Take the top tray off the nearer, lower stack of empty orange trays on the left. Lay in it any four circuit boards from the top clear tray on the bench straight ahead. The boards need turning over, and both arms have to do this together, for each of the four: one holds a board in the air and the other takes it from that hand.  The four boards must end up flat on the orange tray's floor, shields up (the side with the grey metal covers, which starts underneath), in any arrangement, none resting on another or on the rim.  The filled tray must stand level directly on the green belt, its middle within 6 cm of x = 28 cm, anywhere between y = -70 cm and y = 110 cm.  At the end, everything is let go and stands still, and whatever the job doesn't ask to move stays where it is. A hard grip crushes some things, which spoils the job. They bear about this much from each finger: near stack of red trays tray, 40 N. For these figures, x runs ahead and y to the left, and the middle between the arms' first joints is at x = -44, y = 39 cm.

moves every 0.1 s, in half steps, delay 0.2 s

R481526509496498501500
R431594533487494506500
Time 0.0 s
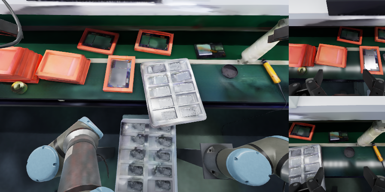C570 R608588325501589547600499500088 L397586328499588548600502500088

R360688545474488511500
R309772526462484511500
R364694503473490506500
R368712463469490502500
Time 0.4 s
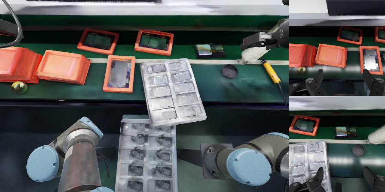C570 R593610330495593537600503504088 L397586328499588548600502500088

R373730424466490499500
R391708426468490498500
R428668409472492496500
R455640407478494495500
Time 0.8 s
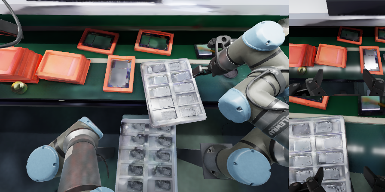C570 R567652322492598516599506510088 L397586328499588548600502500088

R458644397477494493500
R487562452490498497500
R496514487
hold
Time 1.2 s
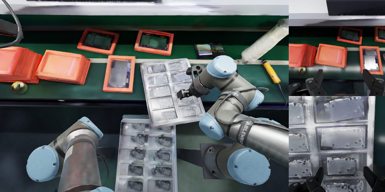C570 R559676307495600503599504513088 L397586328499588548600502500088

hold
hold
R500504500500500500493
R500510502500498500493
R502518502500498500493
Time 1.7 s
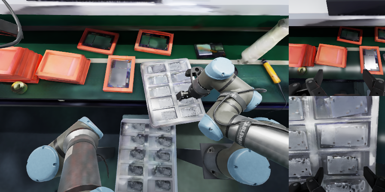C570 R559677306495600502599504513088 L397586328499588548600502500088

R502522502
R502520500
R500518502
R500512500
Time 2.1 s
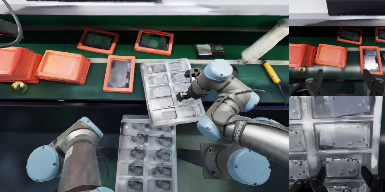C570 R559680307495600502599504514081 L397586328499588548600502500088

R500508500
hold
hold
R500502500500500498487
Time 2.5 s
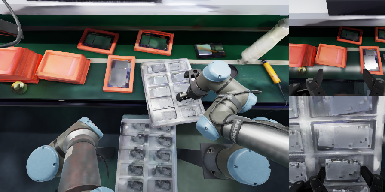C570 R559682307495600502599504514081 L397586328499588548600502500088

R500502500500500498487
R502500500500500498488
R506494497498500500494
R504492501500500500494
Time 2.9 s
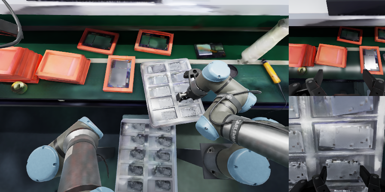C570 R558682307495600502599504514074 L397586328499588548600502500088

R502482498500500500494
R498476500
R498472502
R500466502
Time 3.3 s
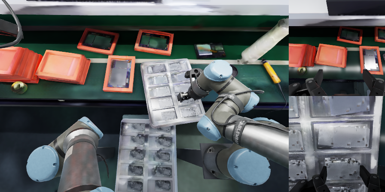C570 R559680306496600502599504514074 L397586328499588548600502500088

R500466502
R500472502
R498478502
R498488502
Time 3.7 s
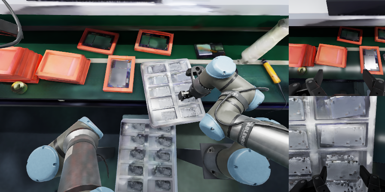C570 R559675306496600502599504514074 L397586328499588548600502500088

R500494502
hold
hold
hold
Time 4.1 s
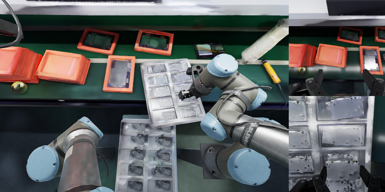C570 R559673306496600502599504514074 L397586328499588548600502500088

hold
L500506502499498496500
L499522508494492487500
L498544514488482472500
L497566520482474459500
L499584522473464448500
L501598524466456439500
L503606523459448434500
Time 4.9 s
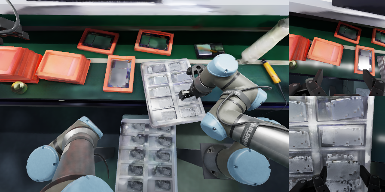C570 R559673306496600502599504514074 L397592330507590542599488509088

L507606521453444431500
L512606516446440428500
L516600514439438429500
L516592512435438430500
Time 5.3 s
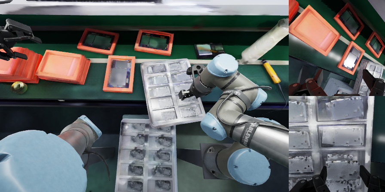C570 R559673306496600502599504514074 L398613334538589524574455550088

L519582511433442434500
L517572508432446440500
L515560508435454446500
L513550508442460453500
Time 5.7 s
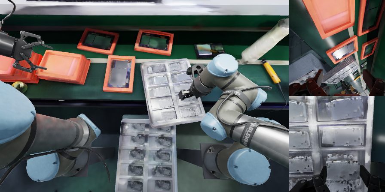C570 R559673306496600502599504514074 L401630336568573510528462588088

L509538507451468461500
L507528505461476472500
L504516503474486482500
L500506502489494492500
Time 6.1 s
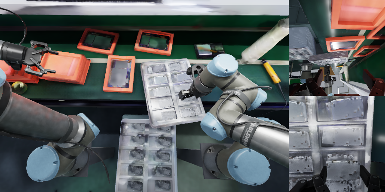C570 R559673306496600502599504514074 L404639338584554506498492600088

hold
hold
hold
hold
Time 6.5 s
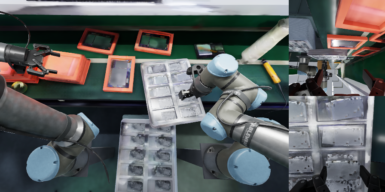C570 R559673306496600502599504514074 L404640338587550505494500600088

R485494508500500502490
R441482530503502510490
R379462560505506523490
R312446587507510537490
R259430606505512547490
R218424612502512555490
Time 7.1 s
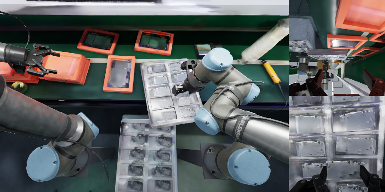C570 R545668314487599504598512512074 L404640338587550506494500600088

R308450572501508536490
R295452564499506538490
R261448563498504546490
R288454555498502542490
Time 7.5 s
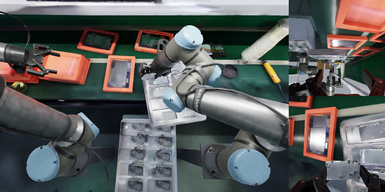C570 R504657331460591508592539506074 L404640338587550506494500600088

R296462540496500542490
R284464528494496546490
R214458526487492561490
R256476500486488555490
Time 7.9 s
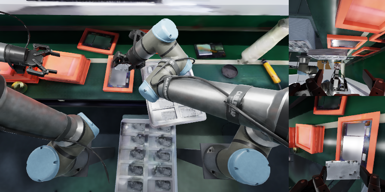C570 R465648340437577508578563505074 L404640338587550506494500600088

R298490484487488547490
R344500474491488537490
R389506472492490529490
R434506479494492517490
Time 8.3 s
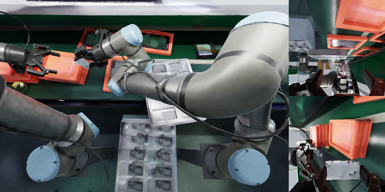C570 R422644341415552498552585503074 L404640338587550506494500600088

R473506488497496508490
R495502495
R499502496
R499504496
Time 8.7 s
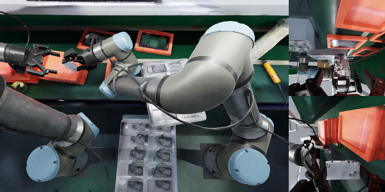C570 R410644339410543493543590503074 L404640338587550506494500600088

R500504498
R500504498
hold
hold
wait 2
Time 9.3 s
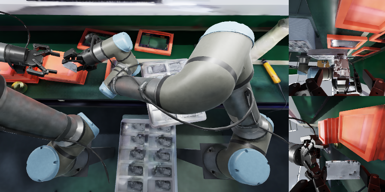C570 R410645338410543493543590503074 L404640338587550506494500600088

hold
L518514501
L550538503
L564548501
L544528500
L514508498
hold
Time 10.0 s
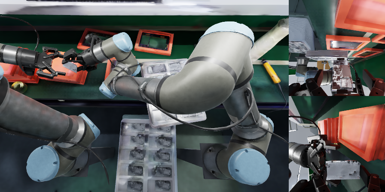C570 R410645338410543493543590503074 L411645338587550506493500600088

hold
hold
L502500500500498502460
L502500500500498502460
L502498500500500500460
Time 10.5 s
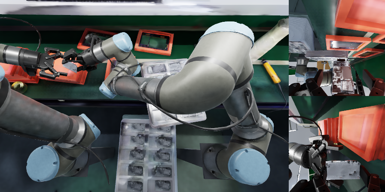C570 R410645338410543493543590503074 L412646338587550506493500600088

L500498500500500500465
L500500500500500500480
L500502500500500500490
L500500500500500500494
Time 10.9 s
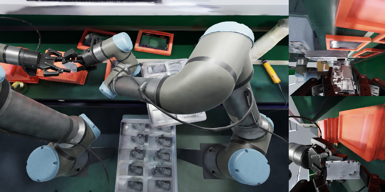C570 R410645338410543493543590503074 L412646338587550506493500600047

L500500500500500500494
L500500500500500500494
R500498500500500500515
R500498500500500500515
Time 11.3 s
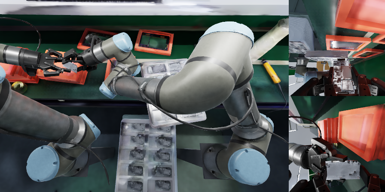C570 R410645338410543493543590503074 L412646338586550506493500600043

R500498500500500500515
R500498500500500500505
hold
hold
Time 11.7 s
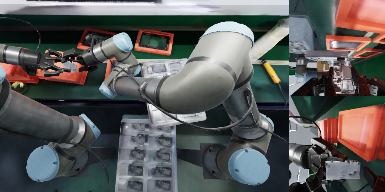C570 R410645338410543493543590503088 L412646338586550506493500600043

R506498501500500498500
R523500497501502490500
R550504491501506480500
R583512483502508468500
R615520472504508460500
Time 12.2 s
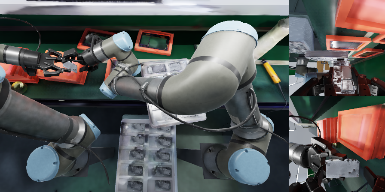C570 R412645338412546494546589503088 L412646338586550506493500600043

R651530461505506452500
R687542447506506444500
R719554436508502441500
R747564424509498437500
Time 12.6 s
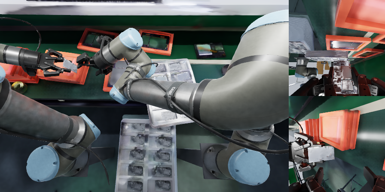C570 R435649332426568499568574502088 L412646338586550506493500600043

R764570416507494436500
R771572413505490438500
R764570416504488442500
R743566421503486448500
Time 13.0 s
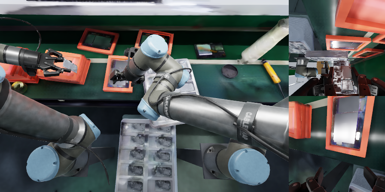C570 R479660318458591501591542506088 L412646338586550506493500600043

R709556432504488456500
R661544448503490466500
R599526469501494478500
R544512486499498490500
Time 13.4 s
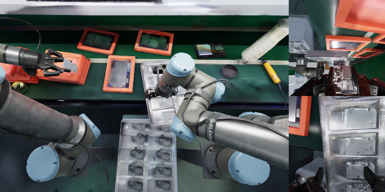C570 R521671304488599501598511514088 L412646338586550506493500600043

R510504497
R504502501
hold
hold
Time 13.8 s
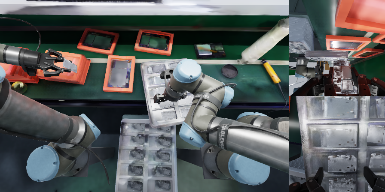C570 R530673302495600501599505515088 L412646338586550506493500600043

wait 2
R500504500500500500460 L495502503501500506490
R500506500500500500460 L491506507502500512490
R500510500500500500460 L482512510503500523490
R498512500500500500460 L480516511504502527490
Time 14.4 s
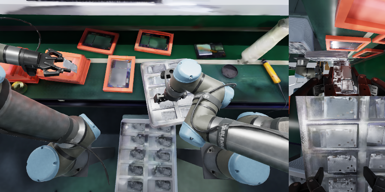C570 R530674302495600501599505515079 L412647339585552506493499600043

R498514500500500500464 L476516515506502531490
R498514498500500502474 L478516515505502533490
R500512498500500502489 L476516515505500533490
R500512498 L478518515505500533490
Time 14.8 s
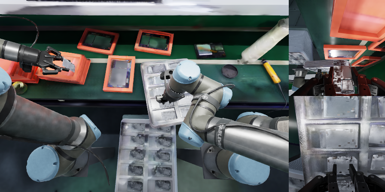C570 R530676302495600502599505515026 L408649341576565507494495600043

R500510500 L476516515505500533490
R500508500 L476516515505502533490
R500506500 L476516515505500533490
R500504500 L476516515505500533490
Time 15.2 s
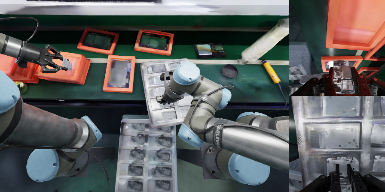C570 R530677302494600502599506515020 L403652344560579510496491599043

R498504500 L476516515505500533490
R498502498 L476514515505500533490
R496502497 L475516517503500533490
R494504497 L476514515503498533490
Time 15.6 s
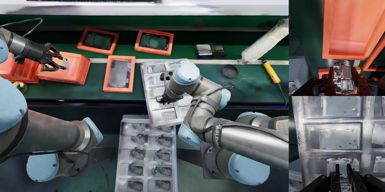C570 R530678302494600502599506515020 L399655347543589513499487599043

R500500500 L500500500500500500490
R500500500 L500500500500500500490
R508494497 L500496502
R514500500 L493504505501500510490
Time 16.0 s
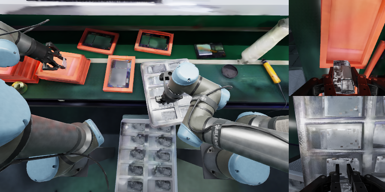C570 R529677302494600502599506515020 L396657349532594514500485599043

R512500502
R508500501
R498498500
R492496499
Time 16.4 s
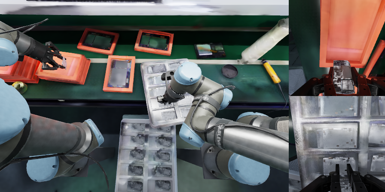C570 R531677302494600501599506515020 L396657349531594514500485599043

R488496498
R490496499
R496498499
hold
hold
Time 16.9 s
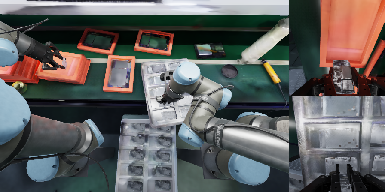C570 R530677302494600501599506515020 L396657349530594514500485599043

hold
R498498500502500500540 L489506505502500512490
R498498500502500500540 L481514509503498525490
R500500500502500500540 L478516511502498529490
R502502500500500500540 L478514513502498529490
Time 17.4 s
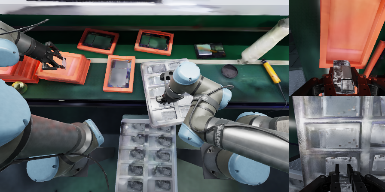C570 R530677302494600502599506515028 L395657350527595515501485599043

R502502500500500500535 L476514515502500529490
R500500500500500500522 L473516516503500533490
R500500500500500500511 L473516516501498533490
L473516516501498533490
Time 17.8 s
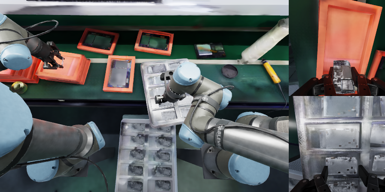C570 R530677302494600502599506515076 L390660352508598517503483599043

L473516516501498533490
L474516514501500535490
L476514515501498535490
L473514516499498534490
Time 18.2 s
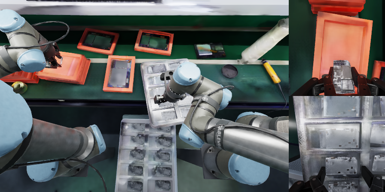C570 R530677302494600502599506515081 L385662355487597518506483598043

L473514516500498532490
L473514516500500532490
L476512515500500530490
L478512513498500528490
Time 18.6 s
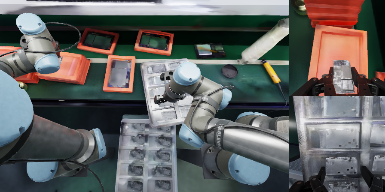C570 R530677302494600502599506515081 L381664358466592518509484598043

L478512513498498528490
L480510513496500526490
L482508514499500524490
L484506512497500520490
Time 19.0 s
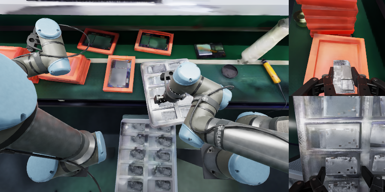C570 R530677302494600502599506515081 L377666361450585517511486598043

L486506510499500518490
L487506508498500516490
L487506508498500516490
L489506507496500514490
